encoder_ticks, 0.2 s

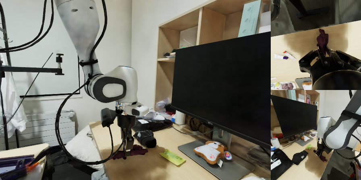R joints 2 13 1 -148 -2 163 16, 441 23 53, 0 0 -100, 17 98 0, 28. Camera 241 -441 387, 45 88 -15, 89 -45 2
2072,2201,2057,360,2026,3901,2226,28

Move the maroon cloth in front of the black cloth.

2067,2192,2064,354,2038,3898,2219,0
